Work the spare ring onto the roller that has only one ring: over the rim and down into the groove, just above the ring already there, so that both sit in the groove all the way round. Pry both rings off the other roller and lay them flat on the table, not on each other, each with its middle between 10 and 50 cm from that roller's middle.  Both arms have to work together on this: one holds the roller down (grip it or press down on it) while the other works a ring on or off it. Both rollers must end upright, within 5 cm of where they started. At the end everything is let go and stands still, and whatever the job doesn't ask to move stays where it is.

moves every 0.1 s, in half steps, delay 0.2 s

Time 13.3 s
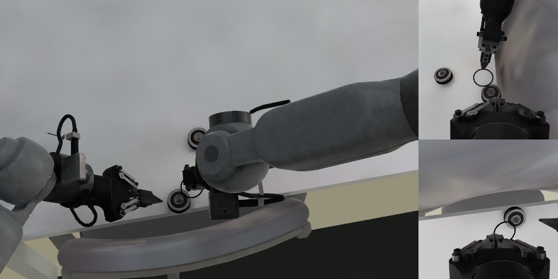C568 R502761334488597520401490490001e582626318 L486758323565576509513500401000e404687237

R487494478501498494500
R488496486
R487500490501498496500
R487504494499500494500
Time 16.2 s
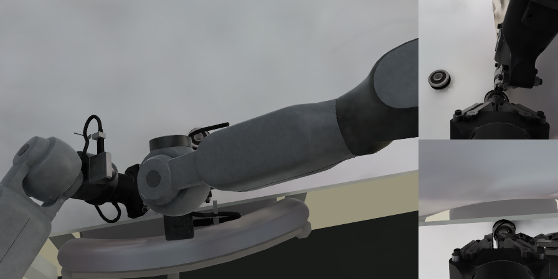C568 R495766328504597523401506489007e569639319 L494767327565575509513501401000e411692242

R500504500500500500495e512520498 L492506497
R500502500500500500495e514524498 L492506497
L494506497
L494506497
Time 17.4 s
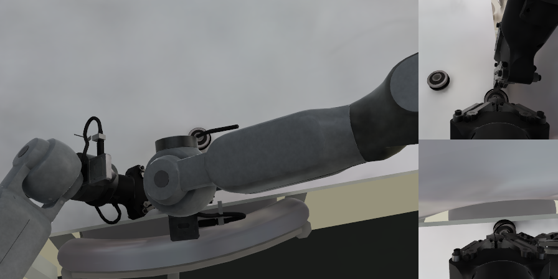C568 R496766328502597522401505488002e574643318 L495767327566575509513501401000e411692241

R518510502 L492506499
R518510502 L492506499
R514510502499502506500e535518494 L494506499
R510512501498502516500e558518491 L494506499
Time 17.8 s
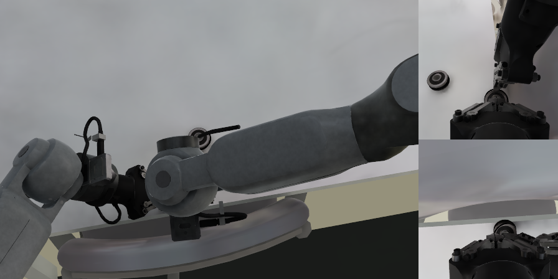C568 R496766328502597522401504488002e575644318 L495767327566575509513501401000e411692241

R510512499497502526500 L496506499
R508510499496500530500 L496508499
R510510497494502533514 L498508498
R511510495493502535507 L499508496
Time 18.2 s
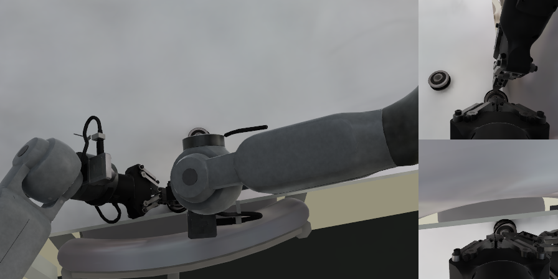C568 R495766329488597522401490488001e585645316 L495767327565575510513501401000e411692241

R500500500500500500500 L500500500500500500500
R500500500500500500500 L500500500500500500500
R488492496503496494500 L494502499
R482488496
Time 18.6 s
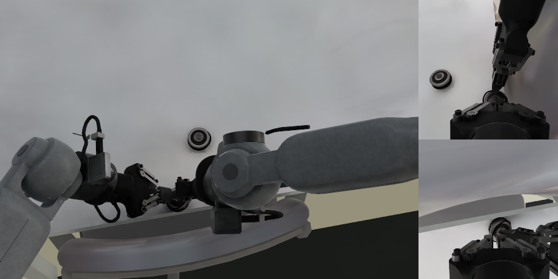C568 R494765330472594520404474488008e596646314 L494767328565575510514501401000e411692241

R492492499
R494494501
R494496501
R494496501
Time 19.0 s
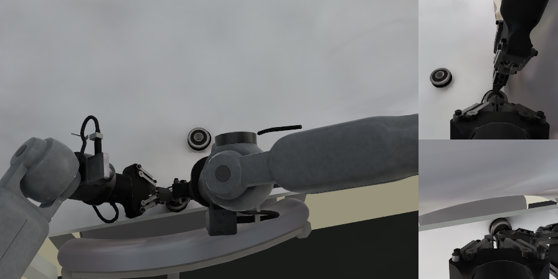C568 R493765329474594520404476487007e594645314 L493767328565576510514501401000e410692241

R496496499
hold
hold
hold
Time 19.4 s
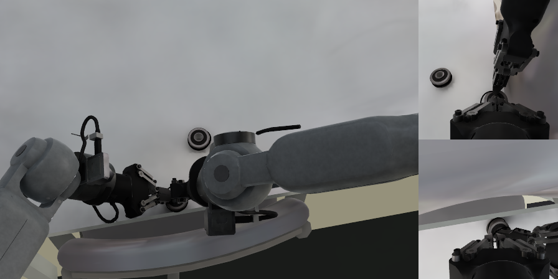C568 R492764329473594520404475486007e593645314 L493767328565576510514501401000e410692241

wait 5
R502498502491502495500
R502496502479506489500
R496492514478506487500
R494494513476504487500
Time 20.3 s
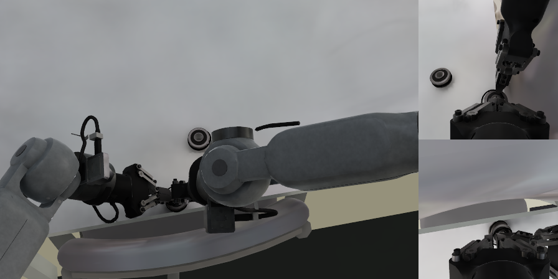C568 R493765328476596515403478489007e592645315 L493767328565576510514501401000e410692241

R494498513474506484500
R492498515472506484500
R490498513478502487500
R492500513483502490500
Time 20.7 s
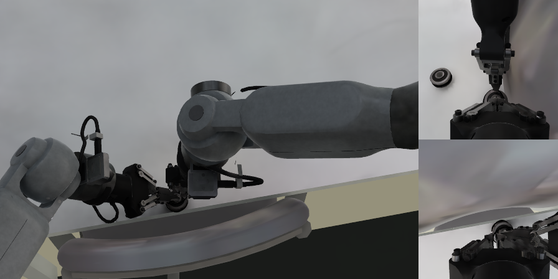C568 R494764329488599495401488496007e584645317 L493767328565576510514501401000e410692241

R494502503483502492500
R493502505483502492500
R496502503491502495500
R494502503
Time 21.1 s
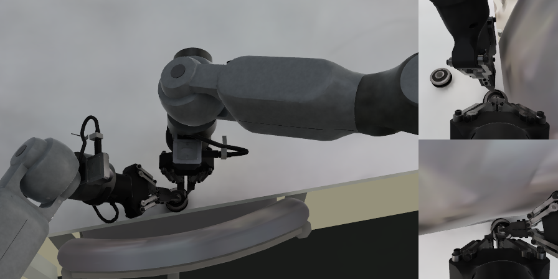C568 R494764330496598481400495498007e575646318 L493767328565576510514501401000e410692241

hold
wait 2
R499500496502512498500
R501498494504524497500
R504496488504526497500
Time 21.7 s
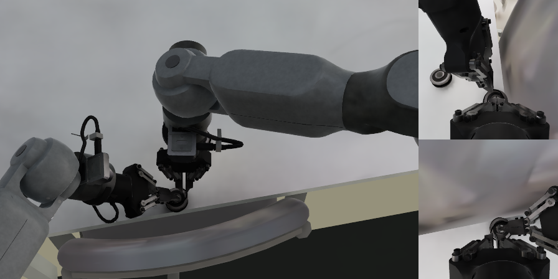C568 R493765331497598480400497501007e573647318 L493767328565576510514501401000e410692241

R505496491506528497500
R503496490506524499500
R501496490504520499500
R503496494504518499500
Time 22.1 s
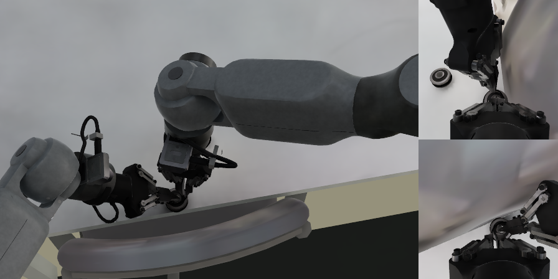C568 R493765330496599485402499521007e576647317 L493767328565576510514501401000e410692241

R501498494504518499500
R501498494502516498500
R501498492502514498500
R501504494502508500500
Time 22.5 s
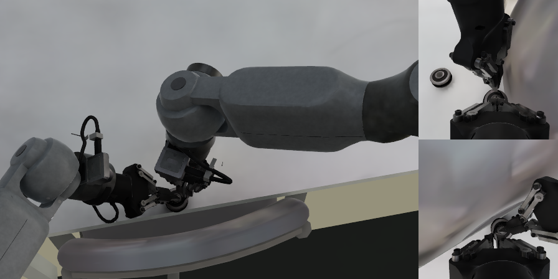C568 R494764329496599489406500535007e578647317 L493767328565576510514501401000e410692241

R499508496
R502510498
R502510500
R502508500
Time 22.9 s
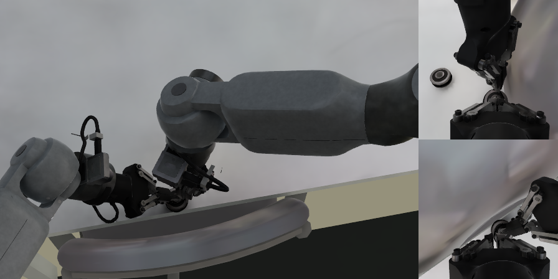C568 R494765328495599490408500540007e579647317 L493767328565576510514501401000e410692241

R502506502
R500506500500500500495
R500506500500500500495
R502504500
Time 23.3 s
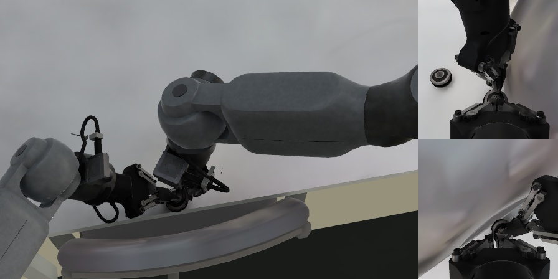C568 R494766328495599490408500540005e579648317 L493767328565576510514501401000e410692241

hold
R500500502504494499500
R498498502508488497500
R496496501511478493500
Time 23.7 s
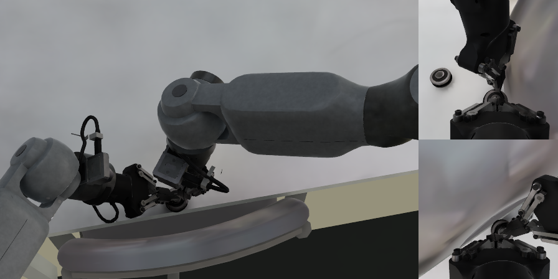C568 R494766328495599490408500540001e578648317 L493767328565576510514501401000e410692241

R496494501513474492500
R494492499515470490500
R496494497517468490500
R496496497519468492500e480492501
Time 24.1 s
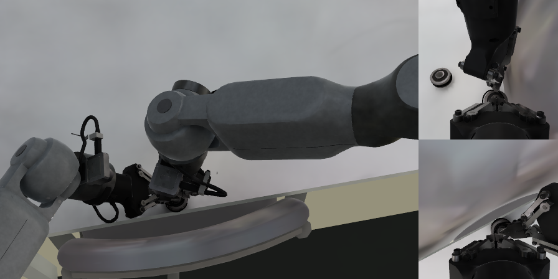C568 R494766329501600498403502526001e574646318 L493767328565576510514501401000e410692241

R498498498519468494500e488494500
R499500496517470496500
R499498496517470496500
R498496498512476498500
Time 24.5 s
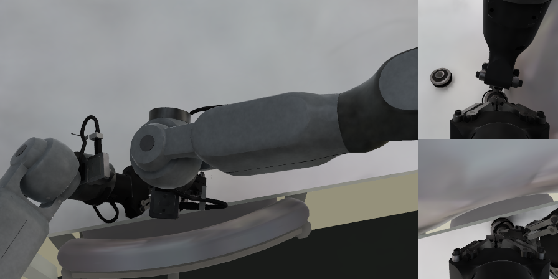C568 R493765329505599513400505504001e570643318 L493767328565576510514501401000e410692241

R500498498508482497500
R504502501504490499500e508512499
R504504499e514520498
R504504497
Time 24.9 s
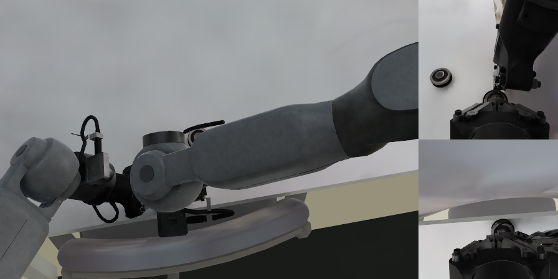C568 R493765329504597522401507489001e569641319 L493767328565576510514501401000e410692241

hold
hold
hold
hold
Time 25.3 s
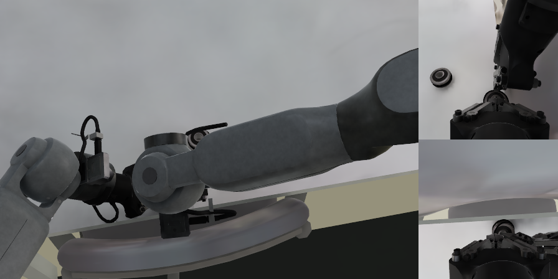C568 R493766329504597522401507488001e570643318 L493767328565576510514501401000e410692241

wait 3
R502502500 L500502500
L498504500498502500500
R504502499 L498504498
R506502499 L496506497
R508502501e512514498 L494506497
R512504502e514514498 L494506497
R514504500 L494506497
